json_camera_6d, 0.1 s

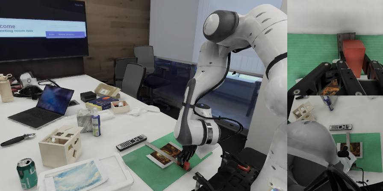R 206 349 924, -12 89 44, -76 21 -62, 30. Camera 662, 2 -94 -34
{"arm": {"position": [0.206, 0.349, 0.924], "rotation": [0.639, 0.407, -0.652, -0.760, 0.207, -0.616], "gripper": 0.030}}

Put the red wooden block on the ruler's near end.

{"arm": {"position": [0.209, 0.347, 0.919], "rotation": [0.636, 0.403, -0.658, -0.764, 0.209, -0.610], "gripper": 0.000}}
